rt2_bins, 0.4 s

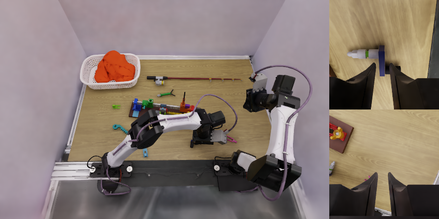R 249 -348 210, 63 21 -75, 31 -95 0, 18. L 137 -132 30, -11 -24 -97, -98 21 6, 25. Camera -183 49 938, 49 -1 -87, -1 -100 1

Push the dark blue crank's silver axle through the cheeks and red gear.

0 128 128 128 128 128 128 202 128 129 123 128 128 128 181
